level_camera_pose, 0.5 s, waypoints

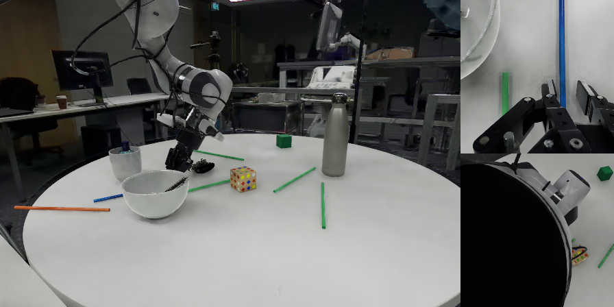R -188 305 775, -48 83 -27, -49 0 87, 30. Camera 326, -1 28 96, 100 2 0
R453576444452583473451500587030

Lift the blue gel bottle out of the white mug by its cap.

R449549445456586474448499585046
